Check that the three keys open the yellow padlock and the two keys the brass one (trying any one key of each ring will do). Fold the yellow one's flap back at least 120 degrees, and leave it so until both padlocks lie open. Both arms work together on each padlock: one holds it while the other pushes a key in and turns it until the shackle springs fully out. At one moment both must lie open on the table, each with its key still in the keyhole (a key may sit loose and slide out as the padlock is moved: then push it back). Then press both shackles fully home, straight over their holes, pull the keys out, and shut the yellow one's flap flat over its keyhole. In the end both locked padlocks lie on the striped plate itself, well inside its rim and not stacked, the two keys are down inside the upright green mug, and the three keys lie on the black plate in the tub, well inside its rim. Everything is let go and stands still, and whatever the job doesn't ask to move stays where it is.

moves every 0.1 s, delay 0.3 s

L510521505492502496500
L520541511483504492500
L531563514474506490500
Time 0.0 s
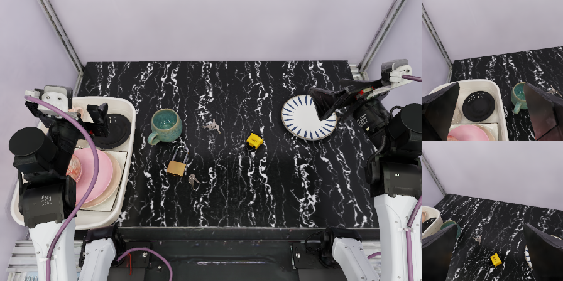C560 R561634363461491592590519540087 L424640361513498599599509487088

L533577516468505489500
L532582513466502492500
L532581509466500495500
L533577505468500498493
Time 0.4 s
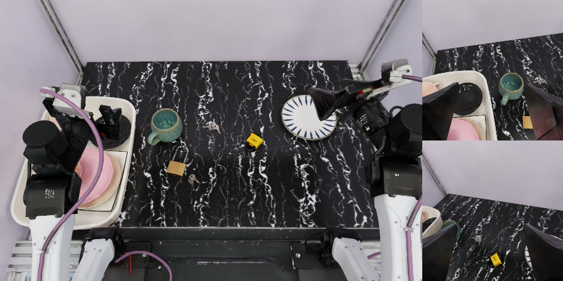C560 R561634363461491592590519540087 L432650364521512597598502478088

L533574503469499501493
L532574501470499504490
L533573500471499506495
L532572499474499509493
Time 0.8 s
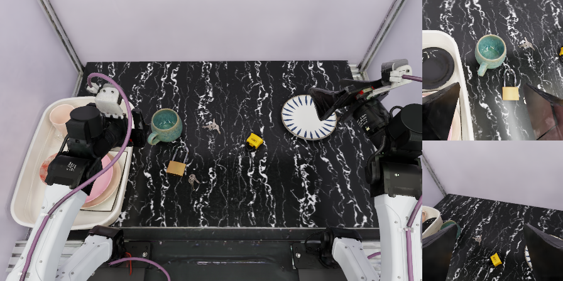C560 R561634363461491592590519540087 L445676367528545585596490474084

L531572498475499512500
L528570498478499513500
L525565499482499513500
L517552502490499510500
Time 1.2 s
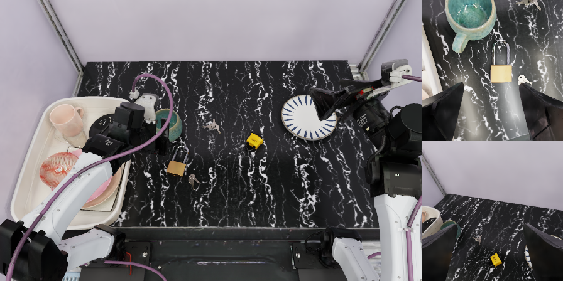C560 R561634363461491592590519540087 L457700366525572564596490473075

L513539506497498506500
L509517510503498501500
L505505510505498499500
L503498509504498499500
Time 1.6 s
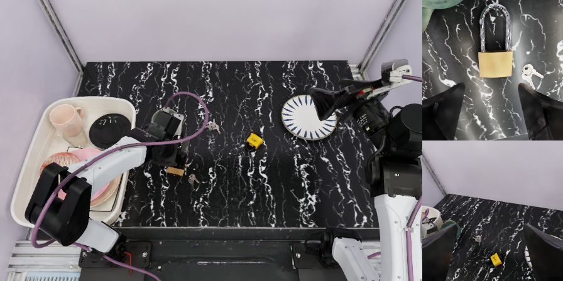C560 R561634363461491592590519540087 L463724362514589543596499472074

L503496507504498499500
L501497506503498500500
L501497505503499500500
L501497504
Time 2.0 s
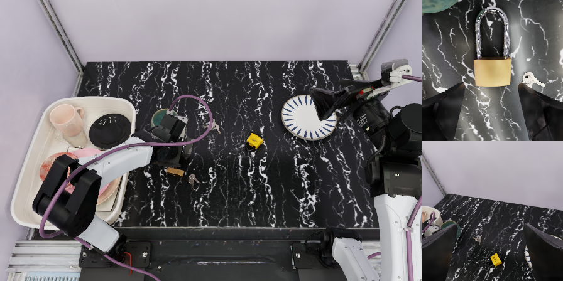C560 R561634363461491592590519540087 L465728364513589544596500472074

L501498503
L501498501
hold
hold
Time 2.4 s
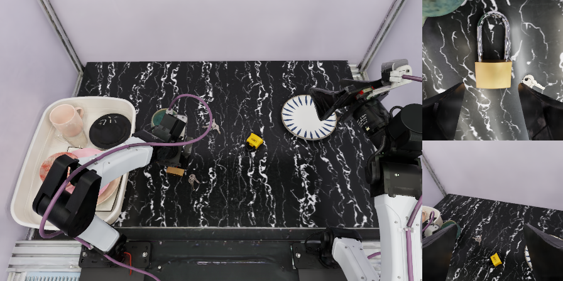C560 R561634363461491592590519540087 L465727365512588546596500473074

hold
hold
hold
L501507502
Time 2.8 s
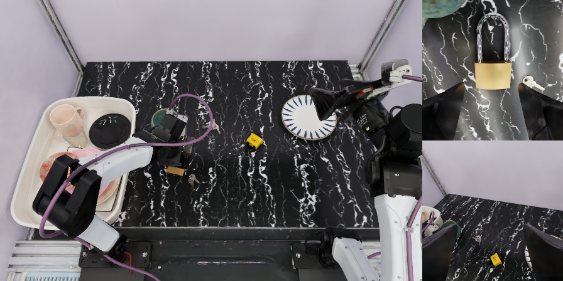C560 R561634363461491592590519540087 L465727365512588546596501473074

L502514503500499499500
L502519504
L501523503
L501520502
L501515503
L500513502
L500514501
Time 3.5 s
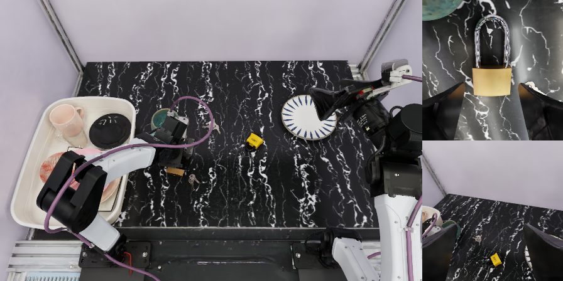C560 R561634363461491592590519540087 L466731366512588546596500474074

L499515500
L499514500
L499511500
L498508499
